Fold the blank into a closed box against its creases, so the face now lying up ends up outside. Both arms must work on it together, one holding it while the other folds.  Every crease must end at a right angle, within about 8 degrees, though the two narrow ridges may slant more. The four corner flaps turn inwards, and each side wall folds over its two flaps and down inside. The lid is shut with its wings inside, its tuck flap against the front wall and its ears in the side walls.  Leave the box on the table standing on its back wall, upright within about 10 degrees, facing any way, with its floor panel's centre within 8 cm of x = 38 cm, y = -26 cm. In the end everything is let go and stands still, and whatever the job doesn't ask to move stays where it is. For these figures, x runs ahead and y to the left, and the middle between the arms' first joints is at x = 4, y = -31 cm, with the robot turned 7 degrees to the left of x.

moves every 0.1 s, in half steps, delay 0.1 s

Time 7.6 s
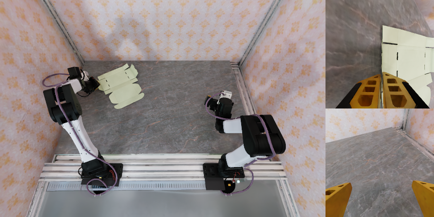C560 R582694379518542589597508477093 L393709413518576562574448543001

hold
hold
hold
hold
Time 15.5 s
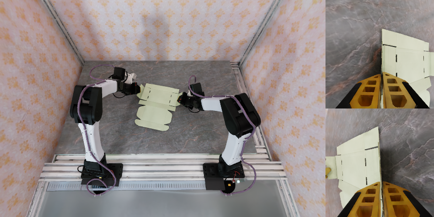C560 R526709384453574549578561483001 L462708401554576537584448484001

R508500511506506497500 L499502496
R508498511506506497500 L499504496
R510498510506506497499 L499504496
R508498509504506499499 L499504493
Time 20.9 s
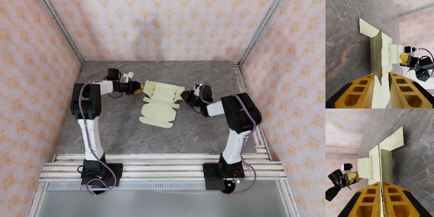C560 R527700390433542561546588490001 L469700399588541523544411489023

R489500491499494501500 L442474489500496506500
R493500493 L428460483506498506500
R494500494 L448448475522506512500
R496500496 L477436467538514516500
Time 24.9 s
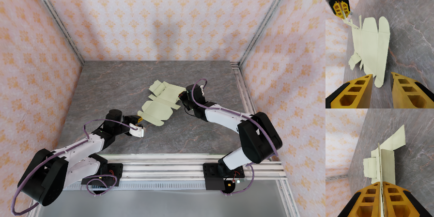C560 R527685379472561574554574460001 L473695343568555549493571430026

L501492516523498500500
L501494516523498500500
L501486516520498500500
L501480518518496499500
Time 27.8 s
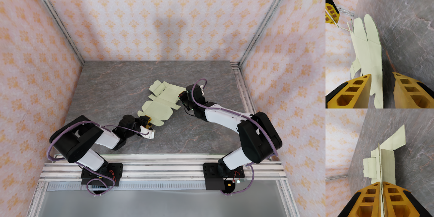C560 R527686379472561574554574460001 L484704349566549557492580441031

L518496519500496494500
L515492516502496496500
L508486511500496497469
L505480509499498496469
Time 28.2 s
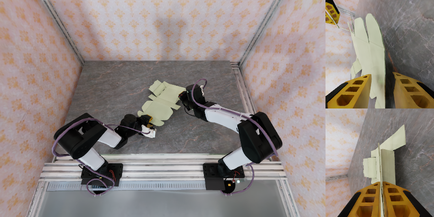C560 R527686379472561574554574460001 L485704350566548558493581441021

L505480509499498496488
L503492506494496497500
L503498506496496498500
L504498507496496498500
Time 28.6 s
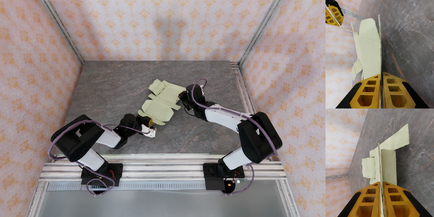C560 R527685379471560574555574461001 L485702350567546558493582443001

L504498507496496498500
L504498507496496498500
L504496507
L501494507
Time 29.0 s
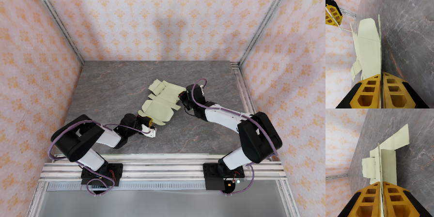C560 R527685379471560574555574461001 L486702350567547558493581442001

L501494507
L500496506
L500496506
L498498504
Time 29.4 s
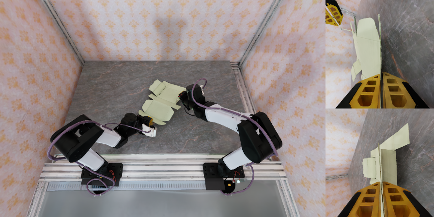C560 R527685379471560574555574461001 L486702351567547558494580441001

hold
hold
hold
hold
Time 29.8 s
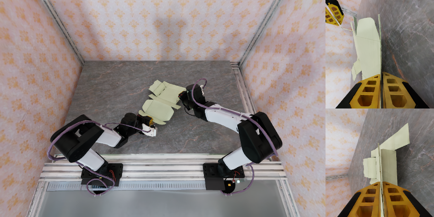C560 R527685379471560574555574461001 L486702351567547558494580441001

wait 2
R501502499500502500520
R501502499500502500520
R503502500500502500515
R503502500 L504500496
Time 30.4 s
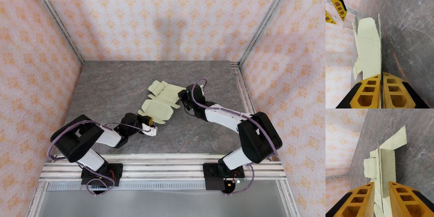C560 R527685379471560574554574461019 L485702352565547559496580441001

L506500494500506500500
L506500494500506500500
R509492486500500500507 L504500496
R512480472500500500507 L504500496
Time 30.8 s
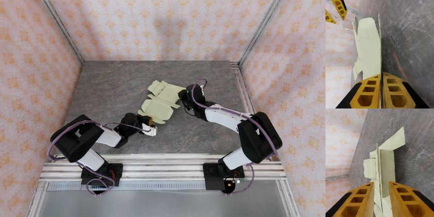C560 R527685379471560574554574460022 L485702352565547560496580441001

R519466451 L504500496
R525446437 L506500494
R519454451511474471500 L504500496
R512476469520448440500 L504500496
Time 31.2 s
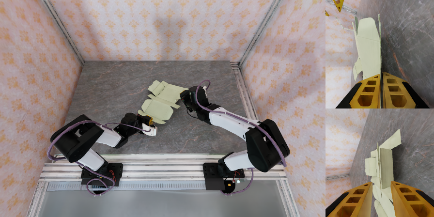C560 R530678373471558576554576463026 L486702351565547559495580441001

R507504482524428410500
R506510486529414397500
R502504490533406393500
R500498494536402393500
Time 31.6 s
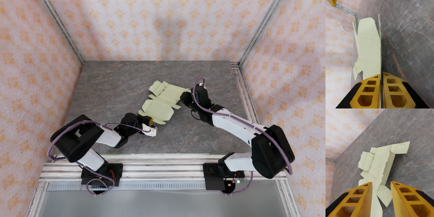C560 R531679372472560575585552490026 L486702351566547558494581441001

R494492494538398395500
R492488497539396396500
R489486500540394398500
R487484501542394399500
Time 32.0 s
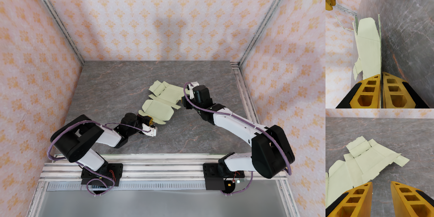C560 R533680372471563572593502536026 L486702351566547558494581441001

R487486501542392399500
R487490498542392399500
R487492498543392400500
R487492498543390400500
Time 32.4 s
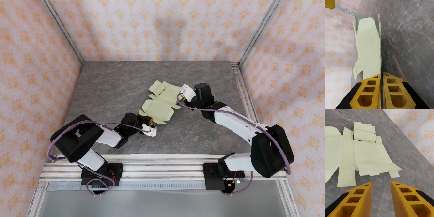C560 R534679373469564570557453568026 L486702351566547558494581441001

R487490498544390402500
R489488500546390403500
R487488498546390406500
R486492497546388406500
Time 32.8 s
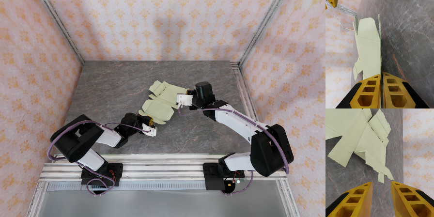C560 R534678374467565569492426567026 L486702351566547558494581441001

R485492495531416434500
R485492493518444461500
R485492493507466482500
R485492493502476493500
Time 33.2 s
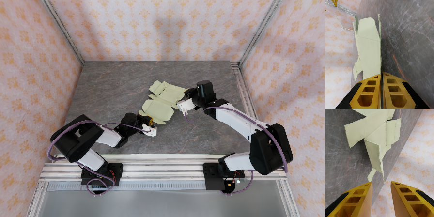C560 R533678375465566567448427545026 L486702351566547558494581441001

R485492493500482497500
R486492494497486500500
R489492494497490503500
R493496496497494503500
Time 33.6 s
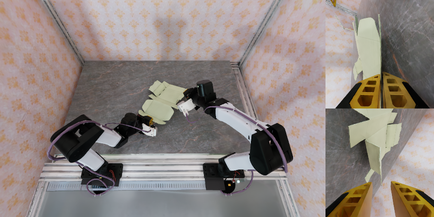C560 R532677374463566565443428540026 L486702351566547558494581441001

R497502494
R499502496
hold
hold
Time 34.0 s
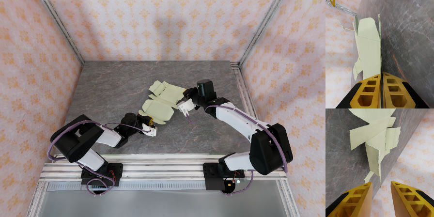C560 R532677374461567563443428540026 L486702351566547558494581441001

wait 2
R497512514494500497500
R494524525489500494500
R492530530487500493500
R492530524490500496500
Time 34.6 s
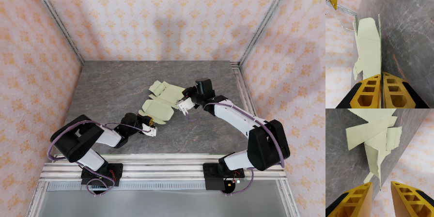C560 R531679376462569561442430542026 L486702351566547558494581441001

R493526515
R494522514
R494512511
R493506513
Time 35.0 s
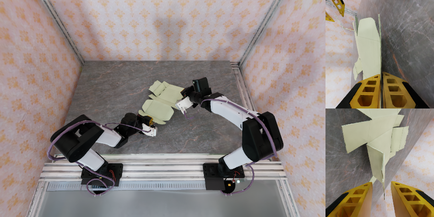C560 R530684378463573558440434545026 L486702351566547558494581441001

R491502517506498500500
R488504520507498502500
R487506524507500502500
R487502524508500503500
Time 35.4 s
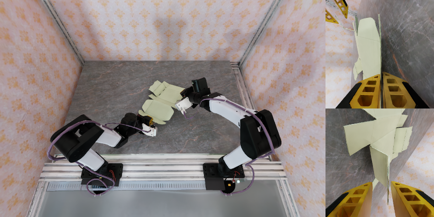C560 R530686379464574557440435546026 L486702351566547558494581441001

R487494521508500503500
R490488518508500503500
R491486517508500503473
R491488517508500503473
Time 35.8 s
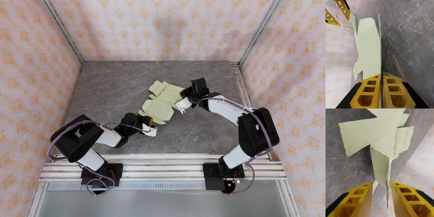C560 R529687380464574557440435546018 L486702351566547558494581441001

R491492514508500503490
R497498508
R498496507
R500498506
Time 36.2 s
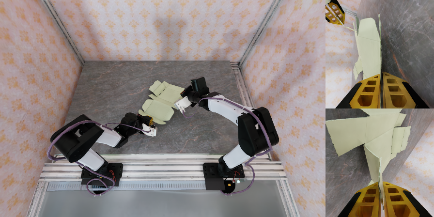C560 R528686381462572558440433545001 L486702351566547558494581442001

R501498504
R503500503
R504502502
R503504500
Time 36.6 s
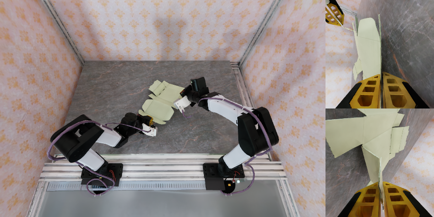C560 R527686382461571559441432543001 L486702351566547558494581441001

R503504497
R503506497
R504506496
R506506497
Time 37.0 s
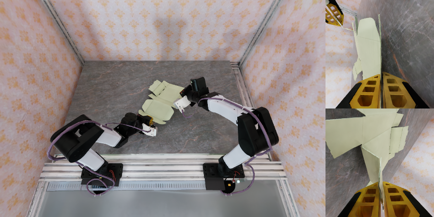C560 R527685382461571559441432543001 L486702351566547558494581441001

R503506497
R503504497
R503504497
R503504497
R503504497
R503504497
R504504499
R503504497
R503502497
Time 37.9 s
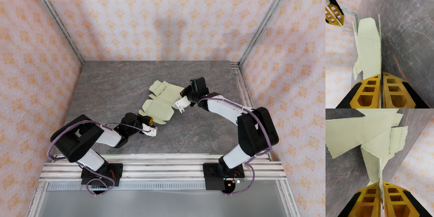C560 R527686382461571559441432543001 L486702351566547558494581441001

R503502497
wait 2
R503494494500500514500 L493476496503498506500
R504488490501500530500 L487450490507496513500
R503480486503502544500 L483428488511494517500
R500468483505502554500 L483428486508494523500
R492454489509502558500 L483444486502496528500
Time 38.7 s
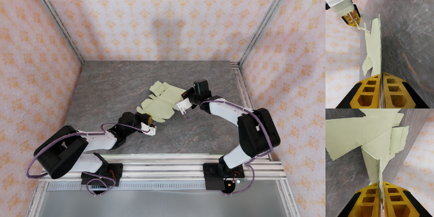C560 R530688379454567559451426546001 L485689350564543564494585448001

R489446494513502560500 L480452485501496533500
R487440498516502560500 L480450485504496533500
R487432501519504560500 L479444487505496534500
R487426504523506561500 L480438491509496533500
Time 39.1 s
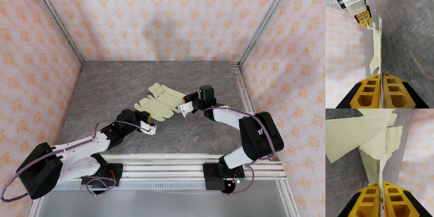C560 R529690375443557559471419550001 L484681348560548564487585449001

R490420507526508561500 L482432493512496533500
R493420510520508558500 L485430493511496529500
R494420511512506555500 L486424494509494524500
R496428510500504552500 L490420498507490519500
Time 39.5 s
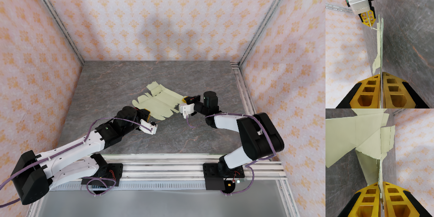C560 R528686373434540563496414550001 L484671346554552566478585452001

R498444504490502551500 L493418498505488514500
R499458496482500548500 L496418501505488511500
R499468493478500546500 L498422504503486509500
R500476492475500543500 L503426509501486507500
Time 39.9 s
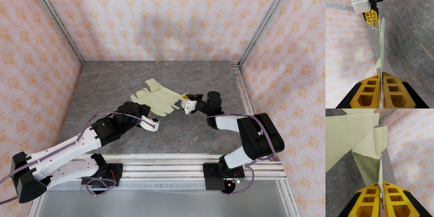C560 R528680374428528564518419556001 L485658345550552569476585453001

R502480490472500543500 L507426510501486507500
R499482487469500540500 L507430513501486507500
R496484484469500540500 L508430514501486507500
R495488483468502539500 L508432517503486509500
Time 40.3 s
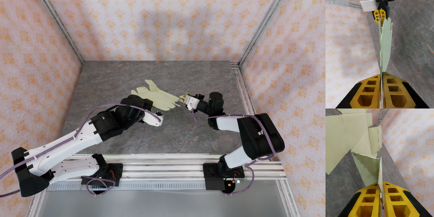C560 R529679373425524562537437568001 L489647347546553571478584451001

R495488483467502538500 L510436519504486507500
R496492484464500535500 L508446520503484506500
R496494484461496532500 L509452521503484506500
R496498482460494530500 L509458524501482507500
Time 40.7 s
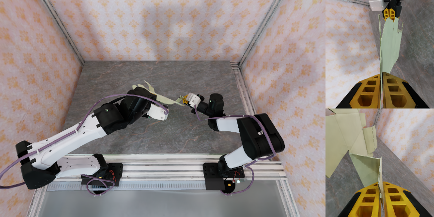C560 R529679371424523561548456576001 L492641349542554573480584449001

R495502477457492527500 L509464524500482506500
R492504474454490527500 L509468524501482507500
R489504471454488527500 L509472524501482507500
R489502474454488525500 L509476524501482507500
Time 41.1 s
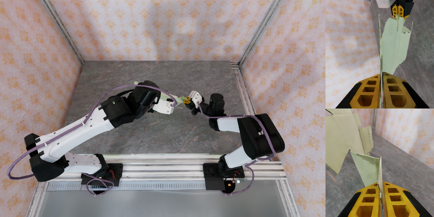C560 R529682370423526558554480582001 L496637353536556574482582446001

R488502476454488525500 L508480526501482507500
R488504479454484522500 L505488526501482507500
R488506481454482522500 L502494526501484507500
R489508483456482520500 L501502524501486507500
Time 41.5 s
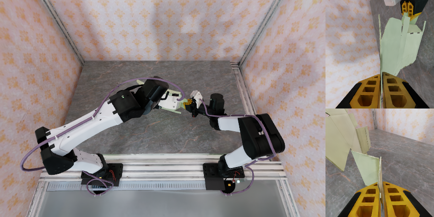C560 R529685367420531551555506583001 L498636356530558576485581444001

R486510480460480519500 L501504521501488507500
R485508478464480518500 L501502518503488506500
R485502481470480518500 L500500517503490506500
R486500483474480516500 L498498518503490506500
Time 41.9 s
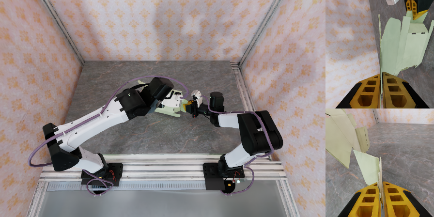C560 R529690366417536543553526581001 L500639358526559576487580442001

R488498484474482516500 L498498518503490506500
R488496484477482517500 L500496517503490506500
R488490487486484514500 L498492513504492504500
R489484488491484511500 L496488510504494504500
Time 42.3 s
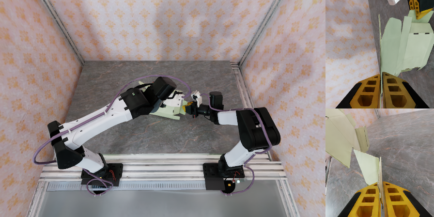C560 R529693365415538536550539577001 L501641360523561576488579440001

R489480491498486510500 L494484508504496504500
R492478494501486510500 L494484508504496504500
R492478494501486510500 L494484508504496504500
R492478494501488510500 L496484507504496504500
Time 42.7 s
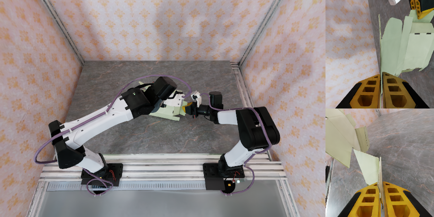C560 R528693364414538534549542577001 L501642360523561576488579440001

R492482494503488509500 L496488507506498503500
R493488493503490506500 L497492506
R494492494501492504500 L498496504
R497494497 L501496501
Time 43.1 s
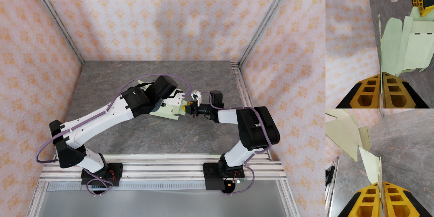C560 R528691364411535530544545578001 L500640361520560578488580441001

R497496500 L503496500
L503498500
L503498500
L504498499
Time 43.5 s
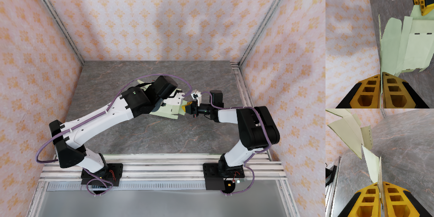C560 R528691363411534529543545579001 L500640361520559578488580442001

L504498499
L504498499
hold
hold
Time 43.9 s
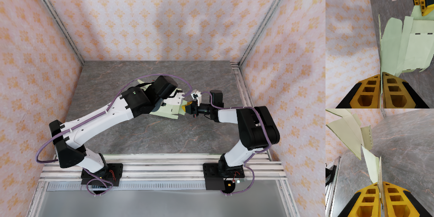C560 R528690364411534529543544579001 L500640361520559578488581442001

hold
hold
hold
hold
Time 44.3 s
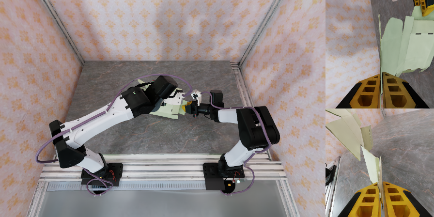C560 R528690364411534529543544579001 L500640361520559578488581442001

hold
hold
hold
hold
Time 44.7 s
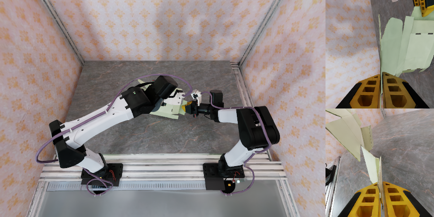C560 R528690364411534529543544579001 L500640361521559578488581442001

hold
hold
hold
hold
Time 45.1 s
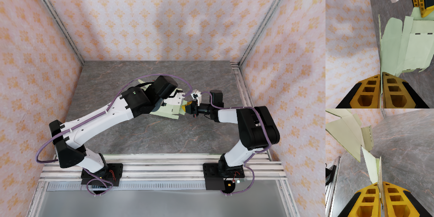C560 R528690364411534529543544579001 L500640361521559578488581442001

hold
R501506504 L496508507
R500512508496500498500 L495514515497498500500
R500514514 L497520520
R500512517494500500500 L495520524
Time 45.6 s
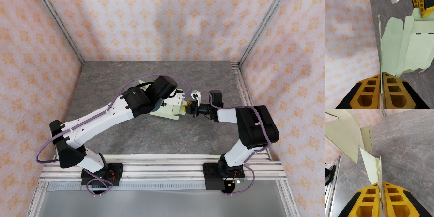C560 R527692364411535529543545579001 L500640361522560577488580442001

R500512520497500500500 L497524528
R500512523500498500500 L498524530
R500510523504498499500 L499522531
R501508521507498499500 L499524531500496506500
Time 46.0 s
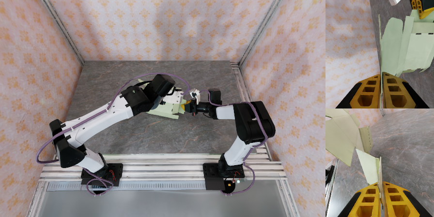C560 R527694368411535528543545579001 L499642364522560577489580441001

R502508517507498499500 L501524530500496506500
R502508517511500497500 L501526524498496507500
R501506518517500498500 L500524520498498507500
R501504521523500498500 L497526517497498508500
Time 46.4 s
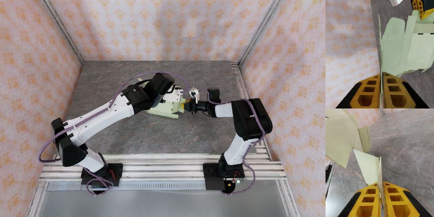C560 R527695370411536528542543580001 L500643366522560577489580441001

R502504520521500496500 L495526518497496508500
R503504514517500498500 L494528517497496508500
R503502511513500496500 L494526517497496508500
R503502509509502497500 L495526513497496508500
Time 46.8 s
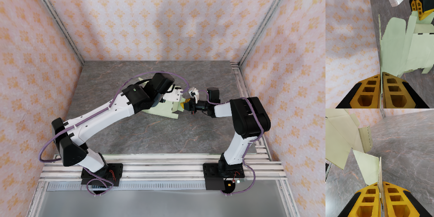C560 R526696372411534529542538583001 L500643367522560577489580441001

R503500509509502497500 L495524513497496506500
R503500509507502499500 L497524511497496506500
R503500509506502497500 L496524510497496506500
R501498507506502497500 L498520504497498506500
